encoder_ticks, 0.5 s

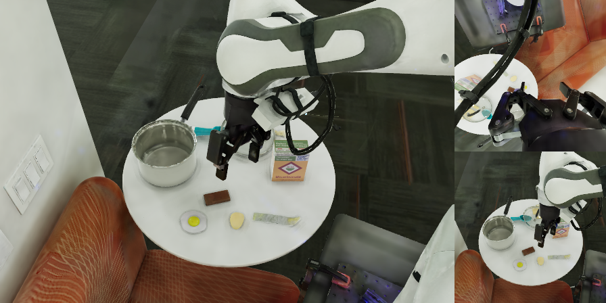R joints -5 -17 -16 -139 11 114 -8, 394 -97 319, -6 30 -95, 32 91 27, 88. Camera 186 381 970, 29 -59 -75, -90 -44 0
1988,1859,1865,467,2169,3342,1958,88

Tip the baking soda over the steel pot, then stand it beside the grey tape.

1971,1914,1812,482,2115,3385,1795,88
